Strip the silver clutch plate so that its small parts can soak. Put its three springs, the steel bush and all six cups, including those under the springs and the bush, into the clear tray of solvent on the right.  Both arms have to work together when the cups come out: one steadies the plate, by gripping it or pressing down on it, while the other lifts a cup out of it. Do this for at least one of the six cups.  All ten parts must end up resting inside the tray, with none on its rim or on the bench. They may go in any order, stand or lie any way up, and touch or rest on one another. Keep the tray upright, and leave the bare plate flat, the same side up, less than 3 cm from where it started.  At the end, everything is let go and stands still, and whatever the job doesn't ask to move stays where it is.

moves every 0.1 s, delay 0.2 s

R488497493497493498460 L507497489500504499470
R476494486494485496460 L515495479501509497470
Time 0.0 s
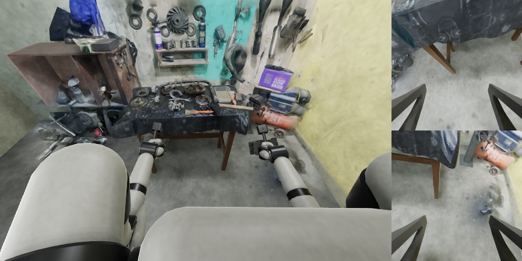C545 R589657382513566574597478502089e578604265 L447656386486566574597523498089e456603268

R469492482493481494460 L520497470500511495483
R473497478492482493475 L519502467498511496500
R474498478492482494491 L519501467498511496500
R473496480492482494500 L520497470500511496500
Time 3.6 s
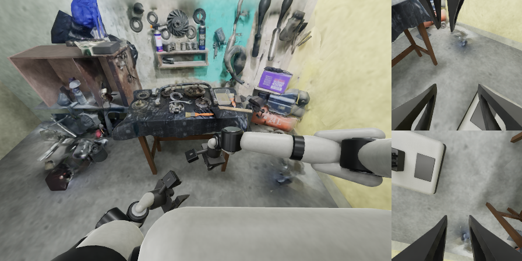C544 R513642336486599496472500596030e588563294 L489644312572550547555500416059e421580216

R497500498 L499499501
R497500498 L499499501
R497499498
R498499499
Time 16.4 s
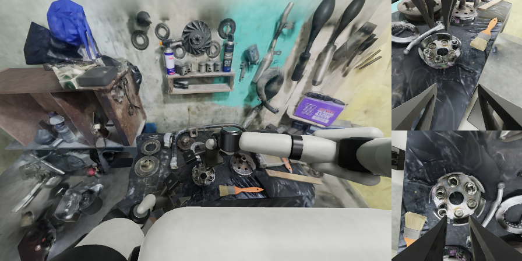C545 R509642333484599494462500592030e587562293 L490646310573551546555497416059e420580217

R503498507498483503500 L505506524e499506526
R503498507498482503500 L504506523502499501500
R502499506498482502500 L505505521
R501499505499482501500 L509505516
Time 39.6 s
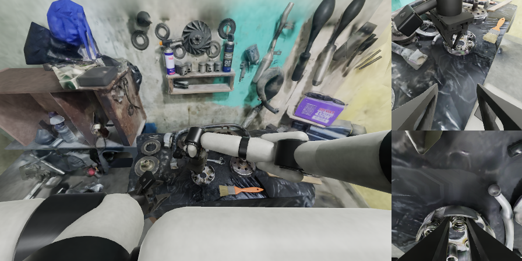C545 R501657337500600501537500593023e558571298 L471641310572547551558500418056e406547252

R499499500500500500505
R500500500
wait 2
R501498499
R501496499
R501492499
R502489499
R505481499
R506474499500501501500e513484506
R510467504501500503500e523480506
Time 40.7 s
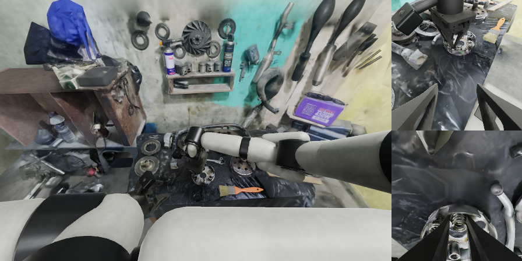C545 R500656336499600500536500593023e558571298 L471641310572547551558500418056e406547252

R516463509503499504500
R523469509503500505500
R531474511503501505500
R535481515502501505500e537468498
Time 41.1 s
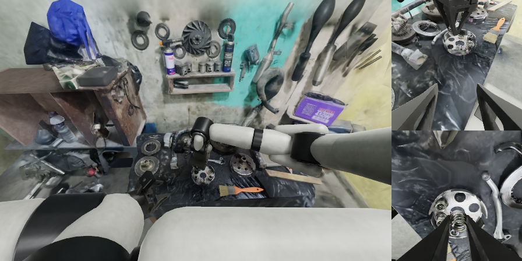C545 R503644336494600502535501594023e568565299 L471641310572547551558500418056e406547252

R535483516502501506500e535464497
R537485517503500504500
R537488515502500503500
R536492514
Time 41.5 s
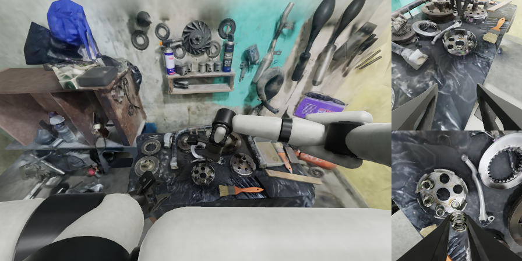C545 R515638340485599505535501594023e581555298 L471641310572547551558500418056e406547252

R536492516
R536494517501499499500
R535495517
R537496517
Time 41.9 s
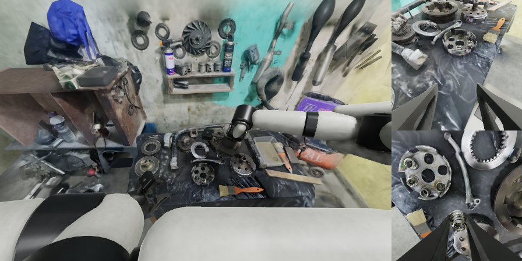C545 R528636345482598505534502594023e590547295 L471641310572547551558500418056e406547252

R537495517
R537496517501499499500
R537496517
R537496516
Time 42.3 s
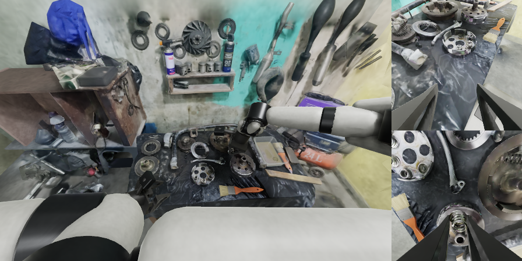C545 R539636349482598505534501594023e594543292 L471641310572547551558500418056e406547252

R536496516
R535495516
R535495517501499499500
R536494518
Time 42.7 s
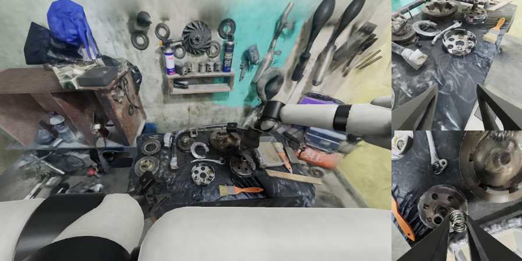C545 R554636355482598505532501595023e597539290 L471641310572547551558500418056e406547252

R536493519
R535493519
R534495518
R534497517500499500500e503506499
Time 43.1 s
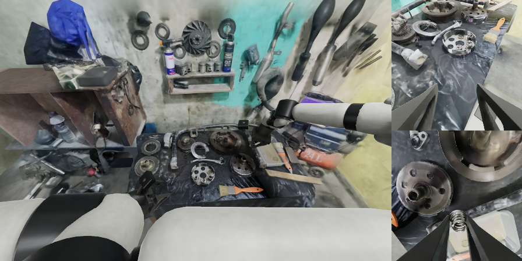C545 R568636361483598505531501595023e599539289 L471641310572547551558500418056e406547252

R534500516e503508500
R534506512499500499500
R533509511499500497500
R526509513499499496500
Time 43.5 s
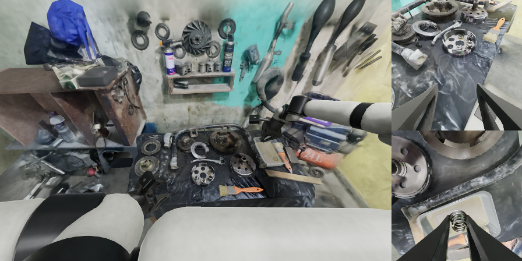C545 R582635368483598506530500595023e599540289 L471641310572547551558500418056e406547252

R520510515499499495500
R515516512498499495500
R511520509498499495500
R501513504498499498500
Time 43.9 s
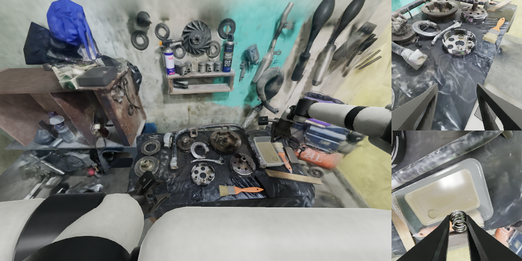C545 R596640372491600504530499595023e596544292 L471641310572547551558500418056e406547252

R496512503499499498500
R498512505500499497500
R498511504
R496511501499500499500
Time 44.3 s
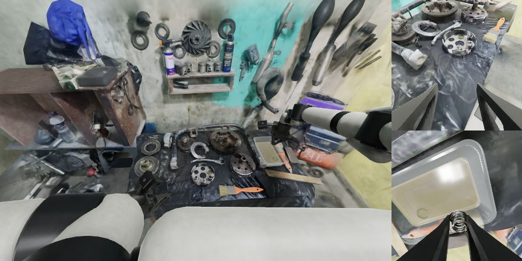C545 R599647373496600501529500596023e590549296 L471641310572547551558500418056e406547252

R497509502
R496506503500500499500
R495506502
R496506502
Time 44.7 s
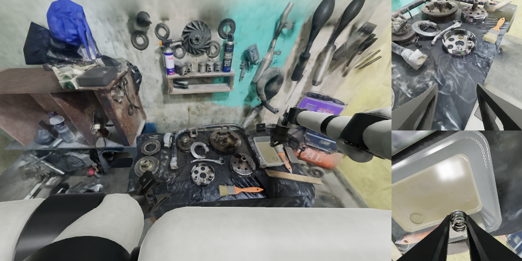C545 R599652373499600500529500596023e586553298 L471641310572547551558500418056e406547252

R497505502
R497506502
R497504502
R497501502
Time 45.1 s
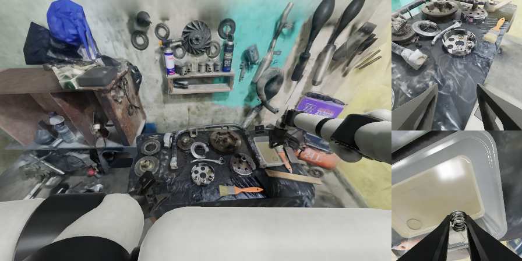C545 R599654374500600500529500596023e584555299 L471641310572547551558500418056e406547252

R497499502
R498497503
R498498502
R498498502
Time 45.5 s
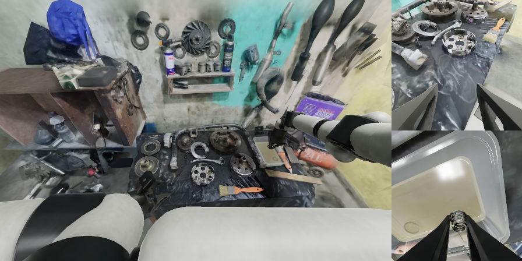C545 R599656374500600500528500596023e583556299 L471641310572547551558500418056e406547252

R498498502
R499498501
R500498501
R500498500
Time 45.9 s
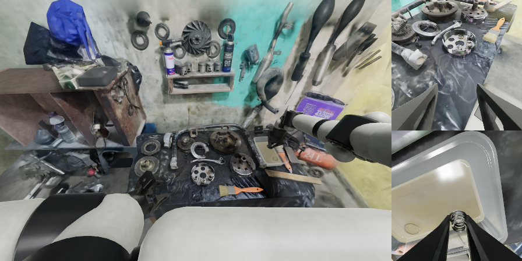C545 R598656374499600501528500596023e583556299 L471641310572547551558500418056e406547252

hold
hold
hold
hold
hold
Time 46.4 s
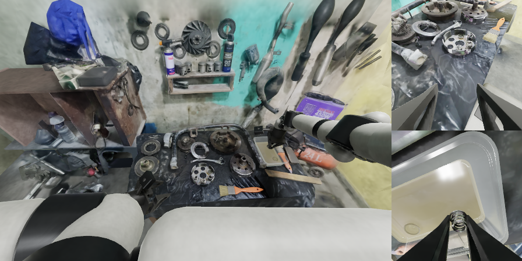C545 R598656374499600500528500596023e583556299 L471641310572547551558500418056e406547252

hold
hold
hold
R501499500500500500514
R500499501500500500506
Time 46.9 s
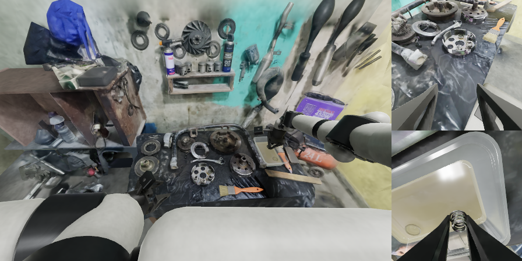C545 R598656374499600500528500596023e583556299 L471641310572547551558500418056e406547252

hold
R500498501
hold
hold
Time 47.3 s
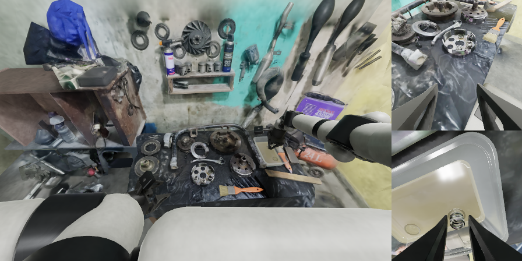C545 R598656374499600501529500596029e583555299 L471641310572547551558500418056e406547252

hold
R500489500
R500478500
R500465502501498502500
R501458504503497503500
R494463498503495504500
